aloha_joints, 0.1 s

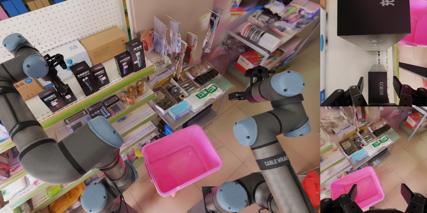R joints -72 -53 -111 -77 82 15, 374 -361 130, 49 1 -87, 1 -100 -1, 88. L joints -48 -90 -82 -99 80 96, 480 494 85, 10 -14 -98, -81 -59 0, 64. Camera -125 9 788, 57 0 -82, -1 -100 -1
[-0.835, -1.576, -1.433, -1.722, 1.397, 1.677, 0.73, -1.259, -0.929, -1.944, -1.351, 1.427, 0.266, 1.00]

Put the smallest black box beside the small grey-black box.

[-0.833, -1.572, -1.460, -1.699, 1.397, 1.678, 0.27, -1.259, -0.929, -1.944, -1.351, 1.427, 0.266, 1.00]
